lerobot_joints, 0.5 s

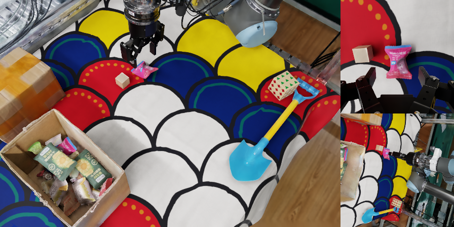R joints -29 -108 124 -108 -88 70, 369 -64 71, 5 1 -100, -99 11 -5, 74. Camera 784 327 744, -41 -28 -87, -62 79 4
{"j1.pos": -29.1, "j2.pos": -107.9, "j3.pos": 123.8, "j4.pos": -107.7, "j5.pos": -88.2, "j6.pos": 69.5, "grip.pos": 84}

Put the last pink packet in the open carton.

{"j1.pos": -27.2, "j2.pos": -102.7, "j3.pos": 127.5, "j4.pos": -114.3, "j5.pos": -90.3, "j6.pos": 71.3, "grip.pos": 82}
